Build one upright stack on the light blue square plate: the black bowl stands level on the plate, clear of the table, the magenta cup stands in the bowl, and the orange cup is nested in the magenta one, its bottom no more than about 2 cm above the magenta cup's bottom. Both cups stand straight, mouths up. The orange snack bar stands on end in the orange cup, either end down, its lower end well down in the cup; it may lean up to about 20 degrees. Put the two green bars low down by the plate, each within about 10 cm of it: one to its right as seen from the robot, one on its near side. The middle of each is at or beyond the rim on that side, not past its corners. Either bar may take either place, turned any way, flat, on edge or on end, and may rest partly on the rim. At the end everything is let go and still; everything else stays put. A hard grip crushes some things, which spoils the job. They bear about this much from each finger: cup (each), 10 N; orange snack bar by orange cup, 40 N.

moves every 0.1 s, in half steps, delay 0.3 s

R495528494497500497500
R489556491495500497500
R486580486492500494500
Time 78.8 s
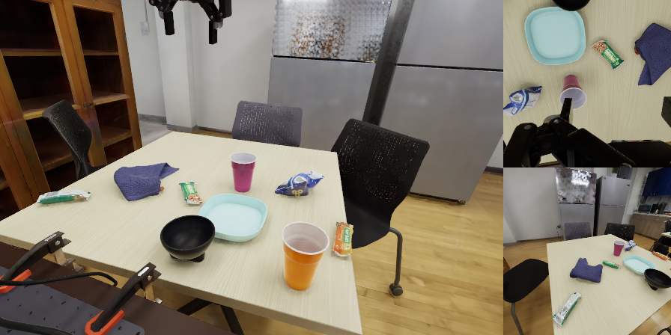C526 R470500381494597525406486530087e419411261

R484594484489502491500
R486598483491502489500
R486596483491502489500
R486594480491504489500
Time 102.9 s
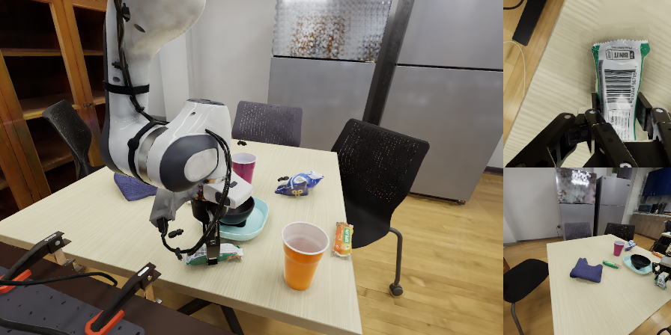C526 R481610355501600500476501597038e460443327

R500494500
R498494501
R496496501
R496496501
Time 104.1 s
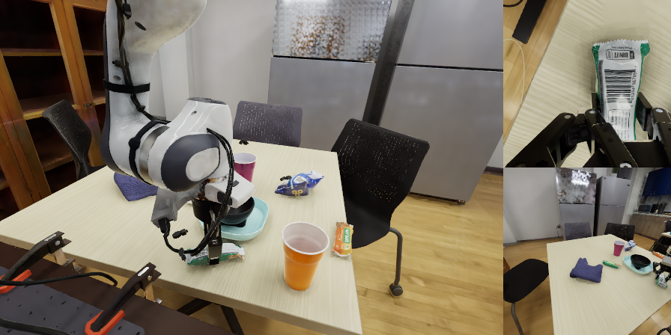C526 R481609355501600500476500597038e460442326

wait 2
R500500500500500500521
R500500500500500500521
R500500500500500500521
R500500500500500500515
R498470501500506500507
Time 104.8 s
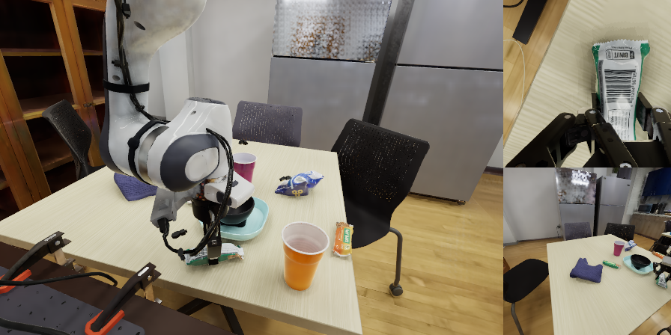C526 R481609355501600500476500597041e460442326

R498440501500510500500
R492412515498526501500
R485394529498540501500
R475398545500546503500
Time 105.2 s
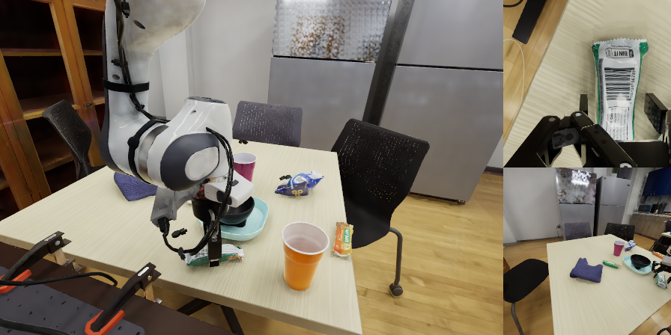C526 R481607355501600500476500597059e459439324

R467408554498548501500
R458428562498548501500
R457444567498548501500
R458458572498550501500
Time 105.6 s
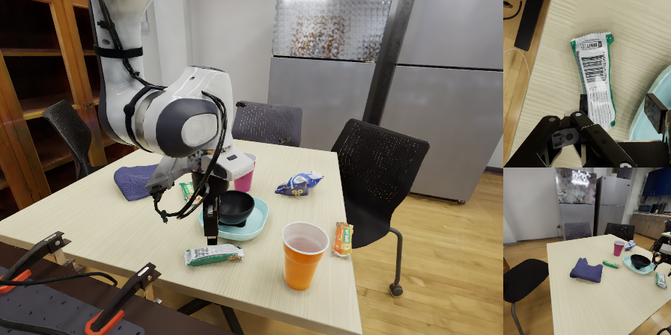C526 R480594361500600500494500600059e452431319

R465468576498550501500
R470478583497550500508
R473486588497550500508
R471496593497550500506
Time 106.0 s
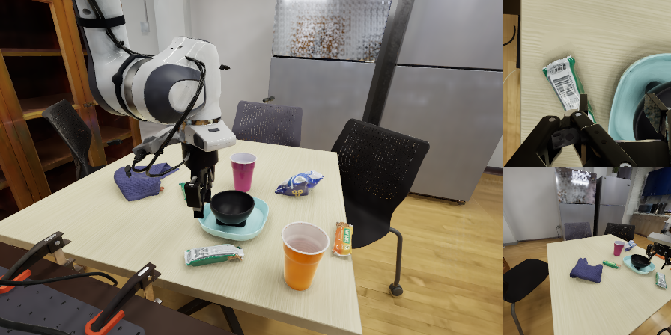C526 R473585371500600501517499599059e443426318

R471504595497550500500
R472516594497548500500
R473528596497548500500
R475538594497546500500
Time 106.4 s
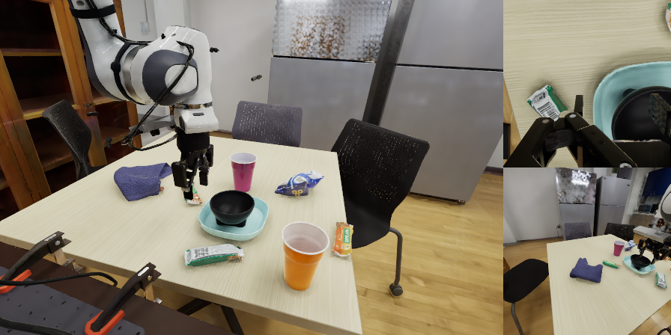C526 R468582381500600501536500593067e438425320

R475544597497546500500
R475548597497546500500
R476548599497546500500
R476552599497546500500
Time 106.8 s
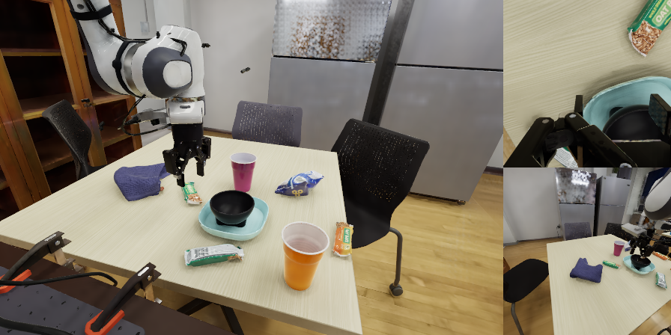C526 R461582395500600501557499582067e433429326

R476554596496544498500
R485548573496534498500
R489552564496532498500
R491552557497532500500
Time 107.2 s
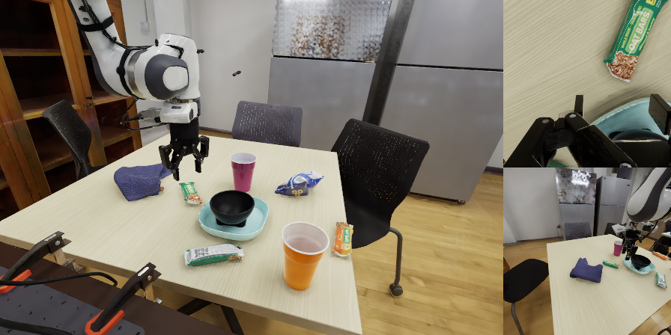C526 R456585407499600501573500568067e429434333

R493552553499530498500
R495548546499526498500
R497548537497522497500
R499548530496520498500
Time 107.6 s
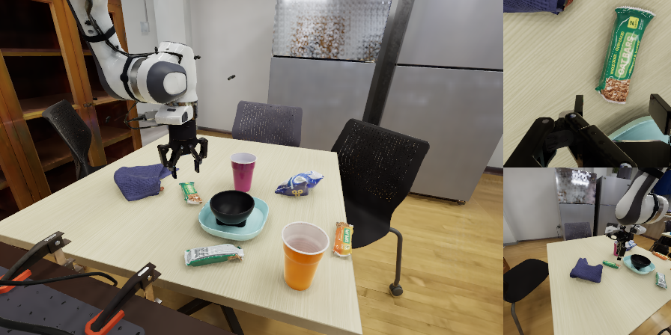C526 R453589415499600501582500558067e427439339

R501546526496518498500
R501546523497516500500
R501544523499516498500
R501544520499516498500
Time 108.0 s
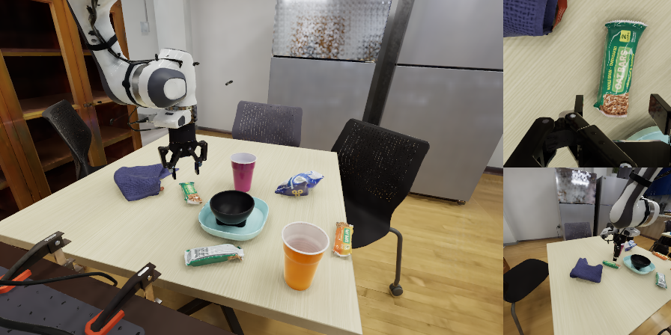C526 R452592418499600500586500551067e425443341

R498542520499514498500
R501536517499512498500
R502532514499508498500
R503528513499506498500
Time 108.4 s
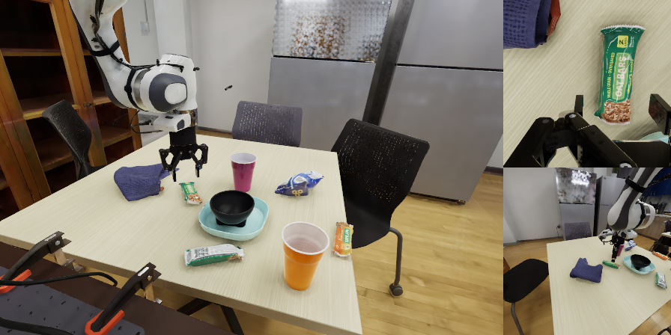C526 R452595419499600500589501546067e425445343

R505526512499506498500
R503524510499506498500
R503524510
R502524509
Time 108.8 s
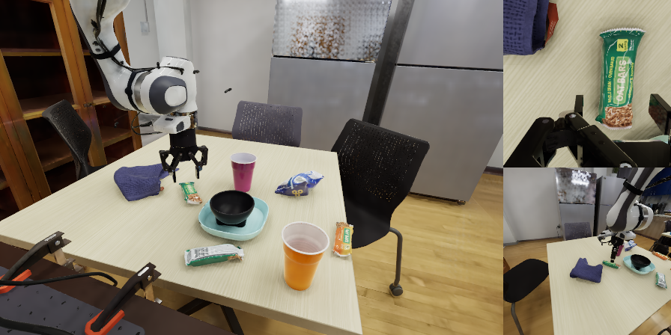C526 R452596420499600500590501544067e425447344

R501518507
R501510504
hold
R500496500
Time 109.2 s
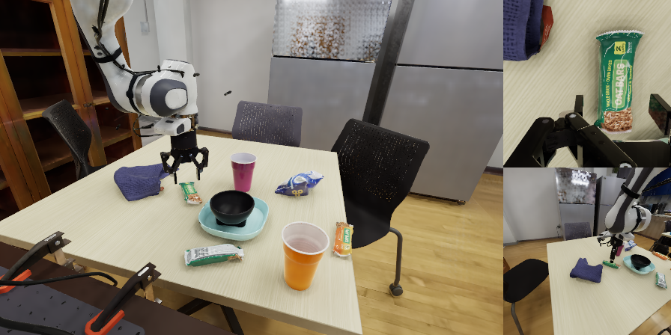C526 R452598421499600500591501542067e424449346

R500494497
R499494496
R499494496
R499494496
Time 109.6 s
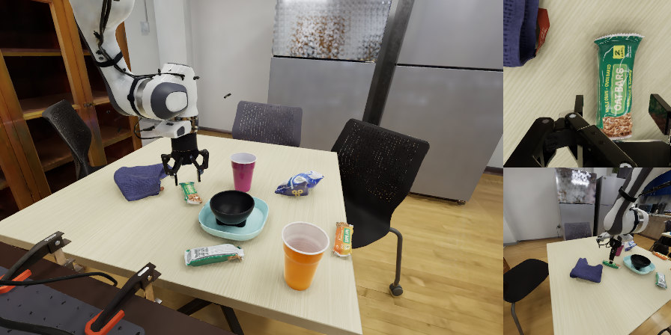C526 R452600422500600499591500542067e424451347

R499494496
R499494496
R499494496
R499496496
R499496496
R499496496
R499498496
R499500496
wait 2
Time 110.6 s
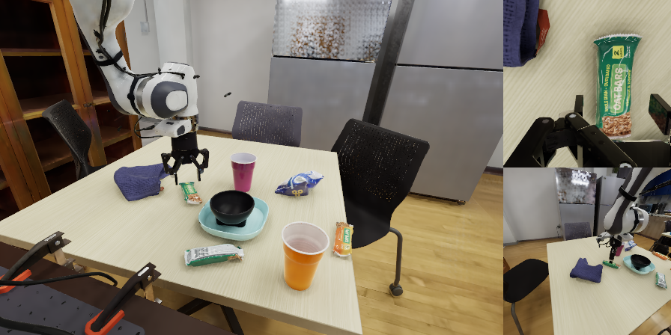C526 R452599422500600499591500542067e424450346

hold
hold
hold
R504516502
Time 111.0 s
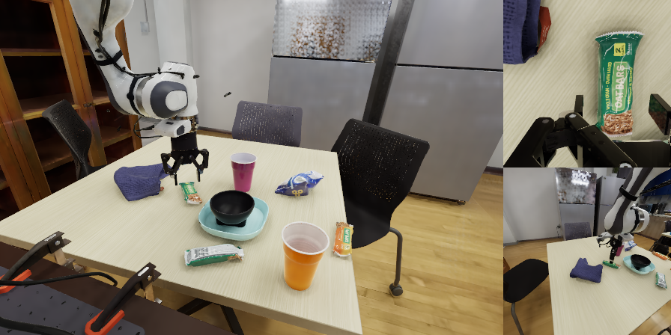C526 R452599421500600499591501542067e424450346

R508534501502496499500
R508552501
R510566505
R509570511
R509566516
R508550522
R508536525504496499500
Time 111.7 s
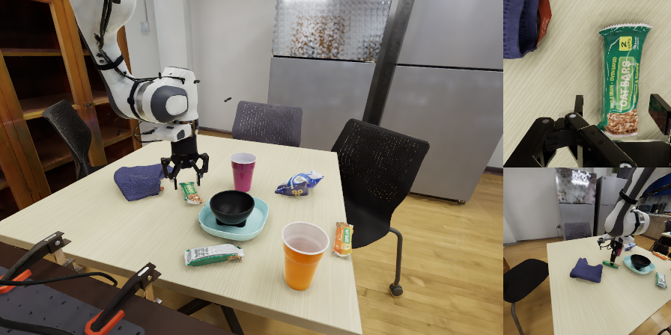C526 R452604418499600497591502542067e424452347

R509524526504498499460
R508520525504498499460
R508518522504498499460
R507520520504498499460
